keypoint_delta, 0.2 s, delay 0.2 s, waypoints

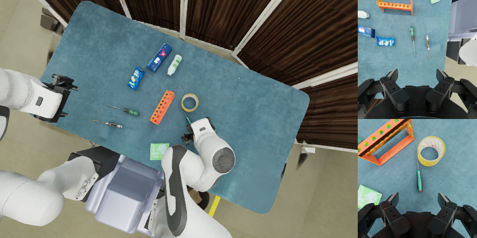R 84 769 -18, -13 96 23, 93 4 38, 85. L -368 565 88, 1 100 3, -40 3 -92, 85. Camera 888, 1 100 5, 100 -1 0

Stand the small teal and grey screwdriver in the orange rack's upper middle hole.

R503511504505503492499497505
